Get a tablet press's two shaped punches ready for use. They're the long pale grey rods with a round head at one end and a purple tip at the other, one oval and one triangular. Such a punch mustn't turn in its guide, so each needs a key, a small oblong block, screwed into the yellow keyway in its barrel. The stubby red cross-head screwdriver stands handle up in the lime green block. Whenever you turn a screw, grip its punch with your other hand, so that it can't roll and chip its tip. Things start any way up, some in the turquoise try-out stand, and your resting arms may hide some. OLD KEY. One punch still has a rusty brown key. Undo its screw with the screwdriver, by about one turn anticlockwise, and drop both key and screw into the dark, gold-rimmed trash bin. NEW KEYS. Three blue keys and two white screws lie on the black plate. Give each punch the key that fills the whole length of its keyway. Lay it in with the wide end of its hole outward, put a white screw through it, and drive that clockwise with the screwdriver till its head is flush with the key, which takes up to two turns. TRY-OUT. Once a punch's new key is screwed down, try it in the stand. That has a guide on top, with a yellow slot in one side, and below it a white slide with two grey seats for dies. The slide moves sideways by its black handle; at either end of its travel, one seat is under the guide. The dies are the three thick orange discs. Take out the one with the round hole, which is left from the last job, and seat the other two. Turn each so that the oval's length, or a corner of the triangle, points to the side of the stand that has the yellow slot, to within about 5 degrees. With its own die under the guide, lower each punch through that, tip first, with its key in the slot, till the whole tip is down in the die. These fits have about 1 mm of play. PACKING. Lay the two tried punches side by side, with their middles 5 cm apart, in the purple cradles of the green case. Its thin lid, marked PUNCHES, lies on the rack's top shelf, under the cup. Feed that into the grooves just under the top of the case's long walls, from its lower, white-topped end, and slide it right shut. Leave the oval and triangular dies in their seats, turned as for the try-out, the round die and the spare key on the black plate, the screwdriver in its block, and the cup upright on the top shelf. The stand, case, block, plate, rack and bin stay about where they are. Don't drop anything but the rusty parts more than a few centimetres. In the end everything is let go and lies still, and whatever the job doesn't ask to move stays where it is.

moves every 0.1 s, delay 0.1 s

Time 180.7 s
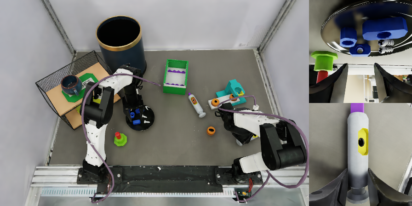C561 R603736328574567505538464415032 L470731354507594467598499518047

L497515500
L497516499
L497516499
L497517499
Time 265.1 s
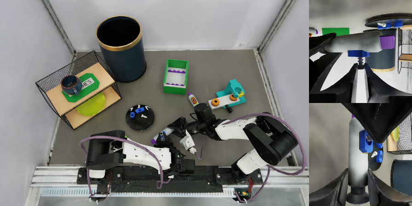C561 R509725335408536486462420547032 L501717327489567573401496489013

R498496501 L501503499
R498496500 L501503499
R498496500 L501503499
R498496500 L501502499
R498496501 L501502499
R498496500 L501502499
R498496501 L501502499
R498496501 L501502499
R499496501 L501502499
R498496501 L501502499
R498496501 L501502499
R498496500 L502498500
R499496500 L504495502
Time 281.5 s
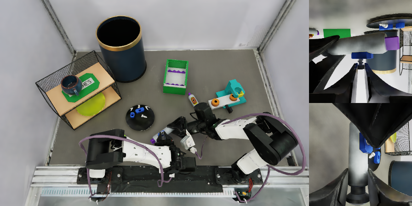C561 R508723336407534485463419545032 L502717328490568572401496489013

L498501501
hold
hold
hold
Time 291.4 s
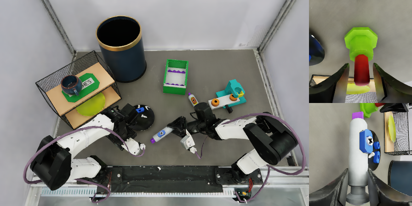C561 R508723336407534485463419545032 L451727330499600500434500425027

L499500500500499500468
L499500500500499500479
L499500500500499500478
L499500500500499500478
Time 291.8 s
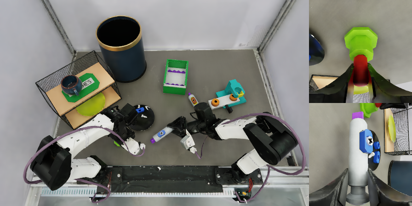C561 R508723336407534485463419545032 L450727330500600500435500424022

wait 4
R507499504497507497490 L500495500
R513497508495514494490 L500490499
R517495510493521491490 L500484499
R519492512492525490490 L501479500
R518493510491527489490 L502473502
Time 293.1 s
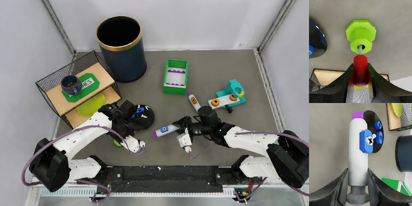C561 R514719336412546511472430566032 L451720330500600500435500424022

R520501506491532487490 L494457504503492497490
R519497508493532488490 L489459507504485494490
R518493509495532489490 L486465507504480492490
R515487512498532491490 L485475505502477491490
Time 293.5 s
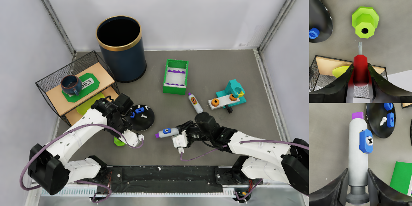C561 R518722332423559524479442579032 L448710334504600505445507417022

R513481514500532492490 L488478505502476491490
R512478514502532493490 L492478507503475489490
R512477513503533493490 L495478508503475488490
R513478512505533493490 L496478508503474487490
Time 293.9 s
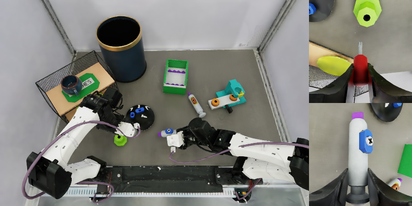C561 R520721331435567536491446584032 L443706335510599507469510405022

R514479511505534492490 L498479508503475487490
R515481510507535491490 L501480508502475487490
R516480510508535490490 L503481508502475486490
R516479509511535490490 L505482509501474486490
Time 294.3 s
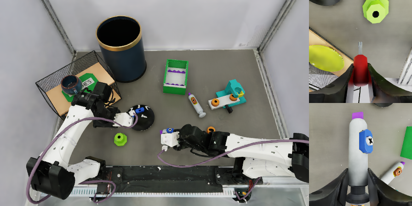C561 R520719328454573551506446584032 L440703337518598512499513401022

R517478509513536489490 L506483509501474486490
R518478509516535488490 L508484510500474486490
R519478508519533487490 L510485510500474485490
R519478511517526490490 L510487510501481488490
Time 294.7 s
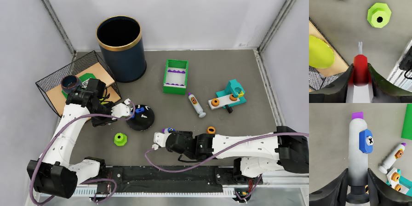C561 R520718326474574561518441579032 L440701338523596514523509403022

R520477511520523489490 L512488511501481488490
R519475511523522487490 L513487512500480488490
R515475512522517488490 L514487514500477487490
R513477512519512491490 L515487514500476486490
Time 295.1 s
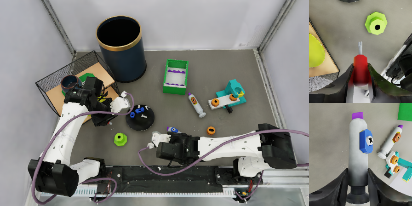C561 R521719325492571570524433570032 L442700338528595516542502409022

R516475514516508495490 L514488513501481488490
R514473515514506496490 L512488512502487491490
R510474514513504496490 L510489512503493494490
R509475514513503496490 L508489512504497495490
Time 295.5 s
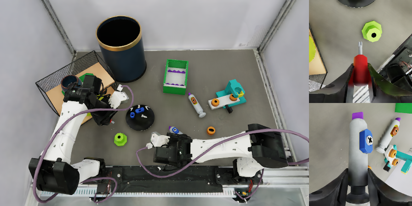C561 R523718325497569573526430567032 L444700338532593517556496417022

R508477513512503497490 L507489511505499496490
R507481512511502497490 L506489511506500496490
R507485510509502498490 L505489511506500497490
R504488508507501499490 L505490510506500497490
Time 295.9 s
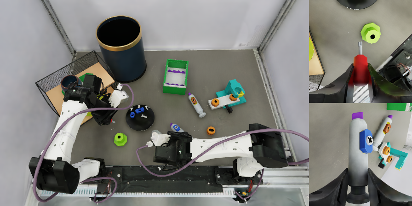C561 R524715327500564577525426562032 L445699340533592518557496418022

R502492506505501500490 L503493507504500498490
R501495504 L502497503
R500499502
hold
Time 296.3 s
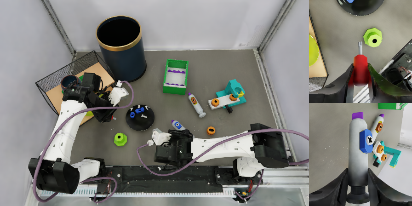C561 R525712328500560580525423558032 L446697341535591521557498418022

hold
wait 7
L504500501497493497490
L509500501495486494490
L514500502492480491490
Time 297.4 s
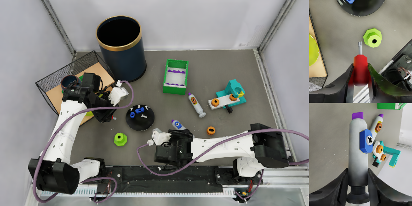C561 R525712328500560580525422558032 L446697341535591522560496420022

L518501503490477489490
L521502504488475488490
L525503504487475487490
L529503504486475487490
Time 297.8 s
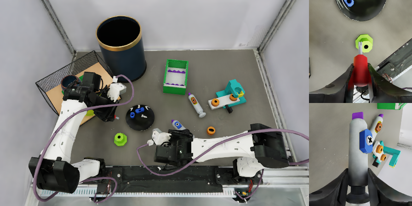C561 R525712328500560580525422558032 L450697342539589523576483437022

L530503503486475488490
L532504502485475488490
L533504502484475489490
L534505501482475490490
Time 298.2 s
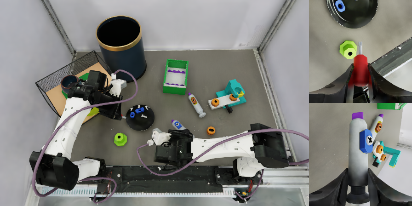C561 R525712328500560580525422558032 L458697342543587522585468458022

L535507501481476490490
L536506501480476491490
L536505501480476492490
L538503501479476493490
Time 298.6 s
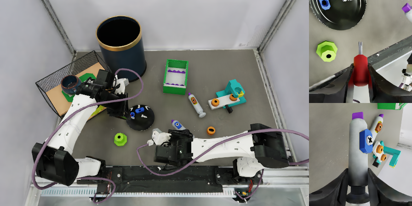C561 R525712328500560580525423558032 L468698342546587516588456485022

L539501502479476494490
L540499503479476495490
L540499503479477497490
L539498502478477498490
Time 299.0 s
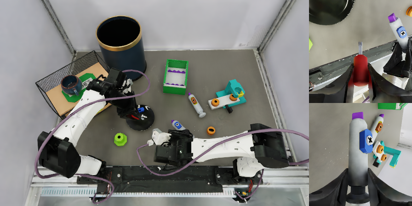C561 R525712328500560580525423558032 L478698342548588509587452512022

L539498502477477499490
L538497500476478501490
L538497498475478502490
L537496496473479504490
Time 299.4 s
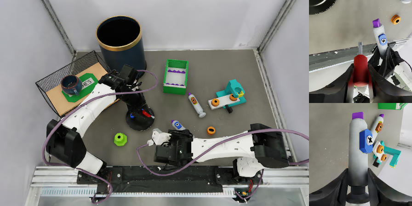C561 R525712328500560580525423558032 L491696344548588502581455538022

L535496494472479506490
L533495493472480508490
L531495492472481509490
L520498490477486508490
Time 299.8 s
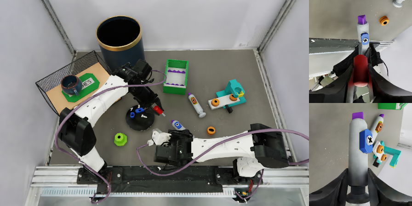C561 R525712328500560580525423558032 L502693345546588492573467560022

L517501489479487509490
L514504488480489509490
L516503488481490509490
L513505489484493508490
